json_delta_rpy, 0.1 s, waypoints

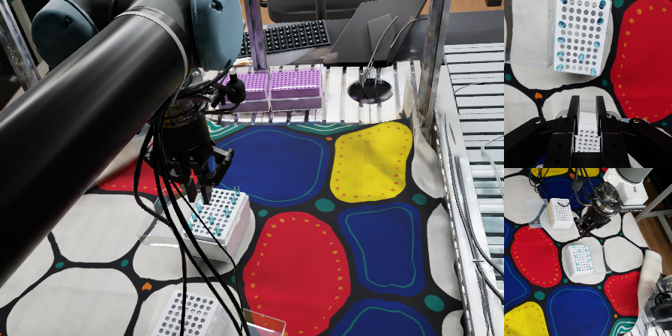R 557 -7 171, 1 0 -100, -7 -100 0, 20. Camera -1 -248 738, 72 20 -66, 14 -98 -13

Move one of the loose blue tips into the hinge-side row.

{"arm": {"position": {"x": 6.4, "y": -5.7, "z": -25.8}, "rotation": {"roll": 0.3, "pitch": 0.3, "yaw": -1.9}}}
